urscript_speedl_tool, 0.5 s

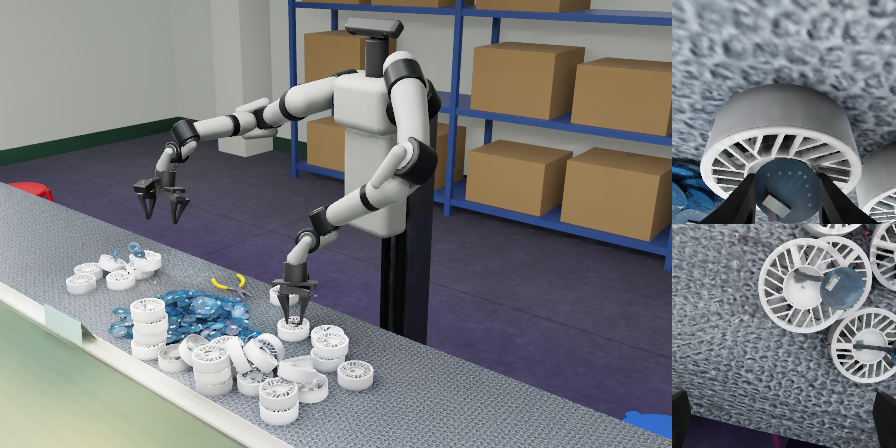R -490 667 1876, -11 97 -23, -91 -1 42, 89. L -98 785 1493, -3 95 -31, 100 0 -8, 30. Base. Camera 824, 0 34 94, 100 0 0

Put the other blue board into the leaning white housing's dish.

speedl(in_tool([0.000, 0.000, 0.000, 0.00, 0.00, 0.00]), a=5) # right
rq_move(3) # right
speedl(in_tool([0.004, -0.003, -0.001, -0.01, 0.00, 0.00]), a=5) # left
rq_move(182) # left
set_base([0.000, 0.000, 0.000])
